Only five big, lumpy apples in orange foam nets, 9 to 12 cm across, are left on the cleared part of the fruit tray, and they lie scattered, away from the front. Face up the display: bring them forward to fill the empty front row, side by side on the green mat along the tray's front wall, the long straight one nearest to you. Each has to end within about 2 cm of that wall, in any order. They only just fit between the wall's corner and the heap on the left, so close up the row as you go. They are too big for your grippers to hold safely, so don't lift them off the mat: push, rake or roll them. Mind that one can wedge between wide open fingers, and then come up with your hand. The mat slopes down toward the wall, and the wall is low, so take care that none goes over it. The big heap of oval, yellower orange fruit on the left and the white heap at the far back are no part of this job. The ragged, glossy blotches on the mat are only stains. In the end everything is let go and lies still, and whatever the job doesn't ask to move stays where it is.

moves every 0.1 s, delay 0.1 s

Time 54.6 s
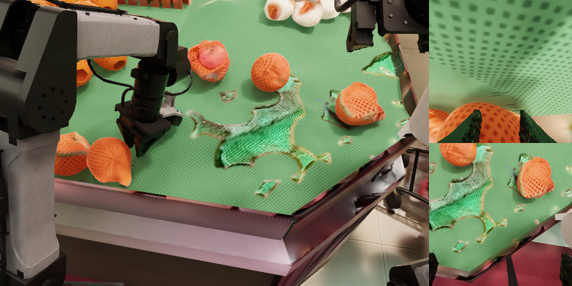C552 R560563342500587549600502495094 L456631349465591476574511434032

L489505489499498502500
L492505493498498502500
L494503496497498503500
L496502498496498503500
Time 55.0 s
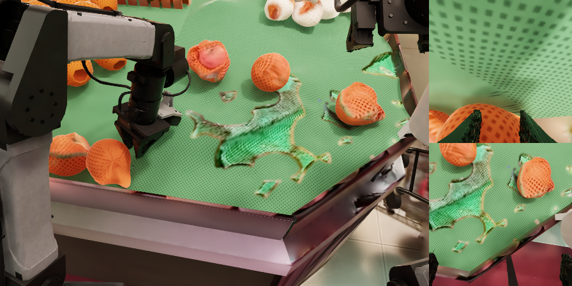C552 R560563342500587549600502495094 L456631349466592479575512435032

L498502500496498503500
L499502502496499503500
L499505502496499503500
L498508501495499504500
